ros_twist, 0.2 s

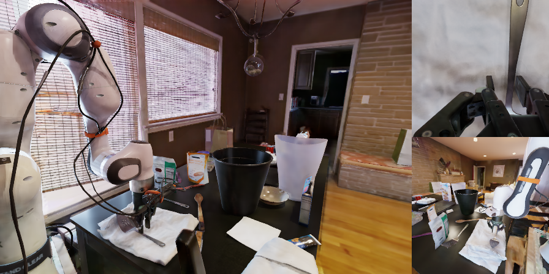R 341 36 41, 0 0 -100, -96 -29 0, 33. Camera 19 -610 556, 69 69 -21, 71 -71 1

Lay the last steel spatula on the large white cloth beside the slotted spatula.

twist: {linear: {x: 0.018, y: 0.012, z: 0.143}, angular: {x: 0.00, y: 0.00, z: 0.00}}
gripper: {position: 0.033}
